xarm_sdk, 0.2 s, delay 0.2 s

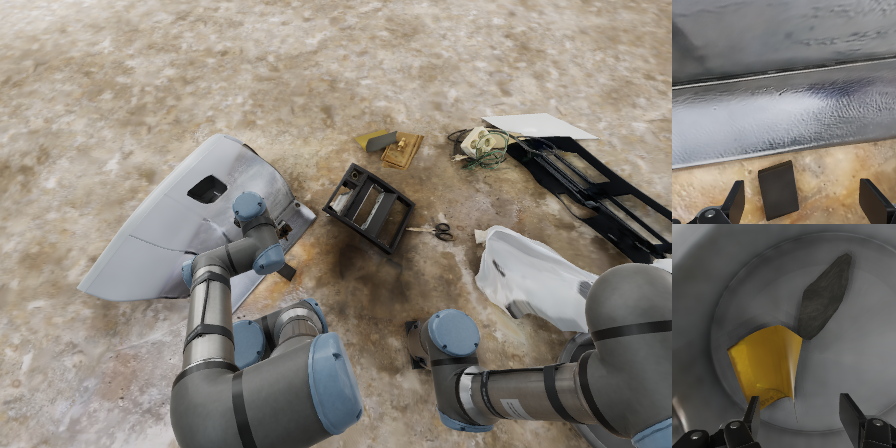R -136 -752 107, 3 28 -96, -100 10 0, 65. L 310 211 97, 8 -4 -100, 68 -73 8, 88. Camera -118 36 1047, 47 -3 -88, -6 -100 0
right.set_servo_cartesian([-135.6, -752.2, 106.8, -180.0, 16.3, -95.6])
right.set_gripper_position(627)
left.set_servo_cartesian([310.1, 211.1, 97.2, 175.5, -1.8, 42.8])
left.set_gripper_position(849)

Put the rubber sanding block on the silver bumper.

right.set_servo_cartesian([-135.6, -752.3, 106.8, -180.0, 16.3, -95.6])
right.set_gripper_position(624)
left.set_servo_cartesian([264.5, 189.6, 45.8, 179.9, 0.1, 50.0])
left.set_gripper_position(850)
